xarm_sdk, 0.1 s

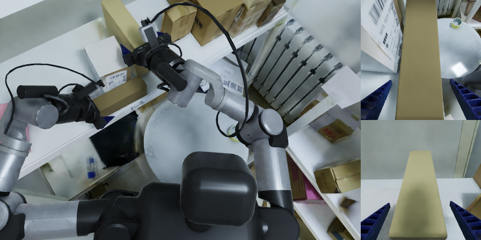R 553 228 700, 72 65 -24, 66 -75 -7, 103. L 366 337 553, 46 -45 -77, -77 -63 -9, 102. Camera 6 57 1416, 35 1 -94, 6 -100 2
right.set_servo_cartesian([552.6, 227.5, 699.7, -164.1, -75.4, 25.7])
right.set_gripper_position(850)
left.set_servo_cartesian([365.5, 336.5, 553.2, -173.3, -39.4, -54.8])
left.set_gripper_position(840)

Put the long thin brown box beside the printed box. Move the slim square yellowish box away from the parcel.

right.set_servo_cartesian([552.6, 227.5, 699.8, -164.0, -75.3, 25.6])
right.set_gripper_position(522)
left.set_servo_cartesian([365.4, 336.5, 553.1, -173.3, -39.4, -55.3])
left.set_gripper_position(514)
